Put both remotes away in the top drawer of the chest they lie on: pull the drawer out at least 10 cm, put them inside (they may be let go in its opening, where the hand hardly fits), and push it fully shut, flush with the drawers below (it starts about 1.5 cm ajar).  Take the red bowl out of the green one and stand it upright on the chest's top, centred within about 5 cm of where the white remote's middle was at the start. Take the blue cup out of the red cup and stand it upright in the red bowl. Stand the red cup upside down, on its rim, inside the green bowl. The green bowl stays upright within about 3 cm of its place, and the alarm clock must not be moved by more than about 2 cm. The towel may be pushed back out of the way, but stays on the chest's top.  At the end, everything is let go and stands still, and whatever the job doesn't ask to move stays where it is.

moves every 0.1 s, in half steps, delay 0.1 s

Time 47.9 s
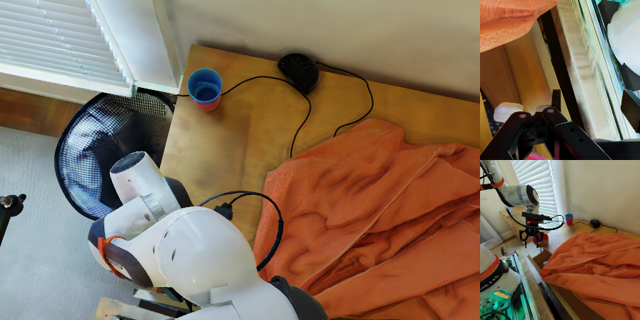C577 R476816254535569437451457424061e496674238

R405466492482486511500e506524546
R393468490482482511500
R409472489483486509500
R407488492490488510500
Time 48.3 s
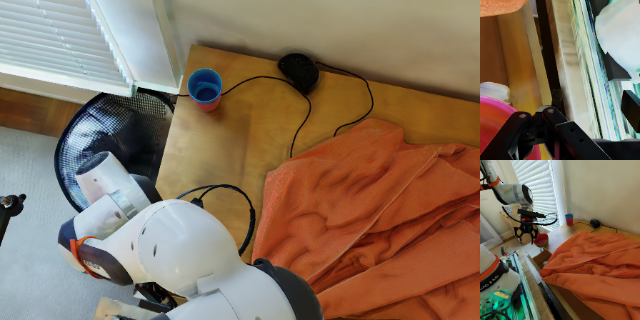C577 R465814254540568438460452422061e494676242

R405504492494490513500
R400516495498488514500
R418516498500492514500
R429536502509494517500
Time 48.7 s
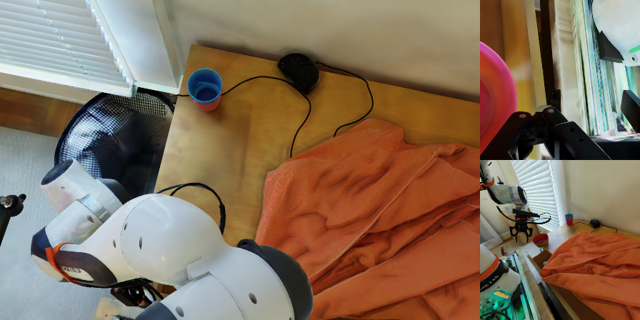C577 R453815253542570443469452418061e492678247

R441556508520496521500
R451560509520498519500
R462572505526500520500
R468582503530500521500e493506509
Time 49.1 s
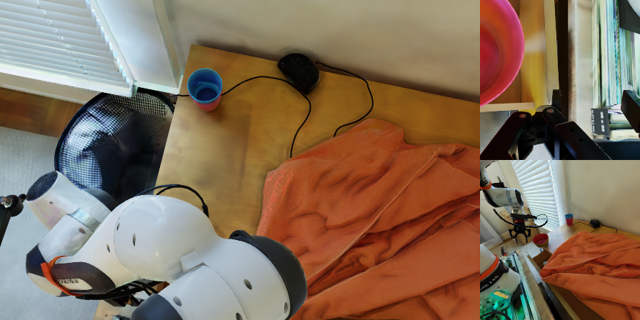C577 R445822255538579453475459412061e491680249

R478568502523502518500
R486572500525502518500
R491578506527504518500
R493576507527504516500
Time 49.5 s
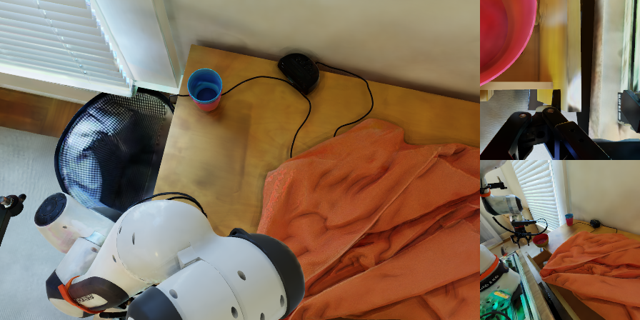C577 R442833257530589465478471407061e490681251

R496574501520504513500
R493572497514504510500
R489572498507500505500
R488572500502496502500
